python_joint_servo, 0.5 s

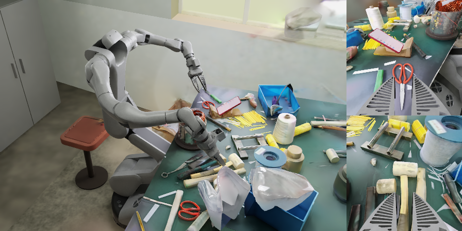R joints -25 -42 -55 -74 25 -56 49, 684 -183 70, 33 38 -86, 76 -65 0, 40. L joints 142 65 -46 -89 -38 0 -61, 391 473 87, 55 -52 -66, -73 -68 -7, 43. Camera 899 -1457 1226, -29 77 -56, 94 35 0
right.servo_j([-0.437, -0.730, -0.961, -1.286, 0.429, -0.976, 0.848])
right.gripper.move(0.040)
left.servo_j([2.485, 1.128, -0.809, -1.545, -0.663, 0.004, -1.068])
left.gripper.move(0.043)

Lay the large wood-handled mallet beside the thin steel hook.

right.servo_j([-0.451, -0.714, -0.971, -1.255, 0.419, -0.945, 0.837])
right.gripper.move(0.042)
